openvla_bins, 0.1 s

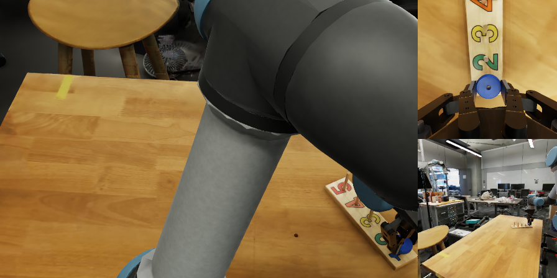R 354 184 962, 1 69 72, 89 -34 31, 35. Camera 865, 0 -70 -72

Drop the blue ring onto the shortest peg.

128 128 128 128 128 128 1
